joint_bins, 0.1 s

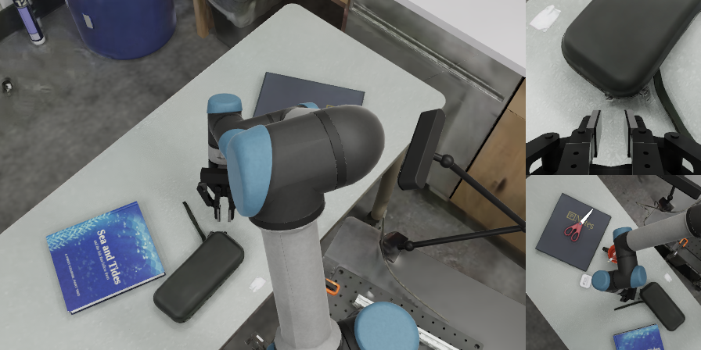R joints -220 -61 110 -112 -79 -161, 452 -140 69, -23 44 -87, 88 47 0, 20. Camera 51 342 1304, 26 -43 -86, -85 -52 0

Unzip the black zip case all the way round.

128 129 128 128 128 128 60
